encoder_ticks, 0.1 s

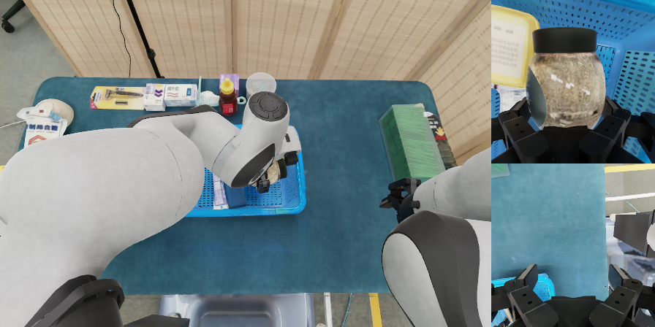R joints 0 -40 -1 -153 0 113 44, 333 -252 299, 0 0 -100, -100 -1 0, 85. L joints -11 19 -16 -125 9 143 -7, 498 -1 92, 0 1 -100, -95 -32 0, 82. Camera 215 15 826, 39 2 -92, 10 -99 2
2053,1594,2038,303,2046,3339,2552,85,1919,2269,1871,621,2156,3680,1966,82

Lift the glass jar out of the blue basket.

2053,1594,2038,303,2046,3339,2552,85,2017,2165,1801,549,1935,3696,2201,42
